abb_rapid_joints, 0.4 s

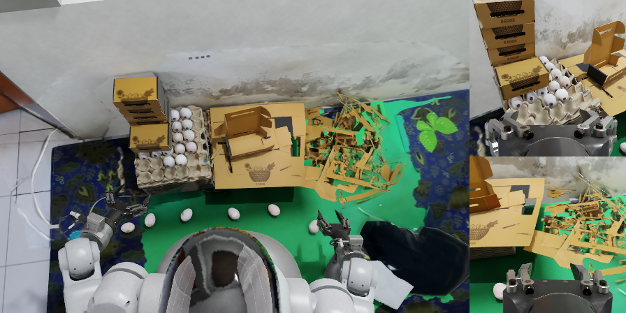R joints -109 78 57 127 15 -35 -24, 292 -337 267, 72 11 -69, 10 -99 -6, 62. L joints 110 -81 -74 -136 -13 35 45, 296 330 381, 77 -22 -60, -27 -96 2, 97. Camera 72 -9 1478, 32 2 -95, 8 -100 1
T_ROB_R: MoveAbsJ [-109.4,77.5,57.0,127.2,15.2,-35.5,-23.6], vmax, fine, tool0;
T_ROB_R: g_MoveTo 62.0;
T_ROB_L: MoveAbsJ [110.0,-80.7,-73.8,-135.8,-12.9,35.1,45.4], vmax, fine, tool0;
T_ROB_L: g_MoveTo 96.6;

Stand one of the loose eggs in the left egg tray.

T_ROB_R: MoveAbsJ [-104.7,83.4,45.8,116.0,15.6,-35.7,-5.5], vmax, fine, tool0;
T_ROB_R: g_MoveTo 61.3;
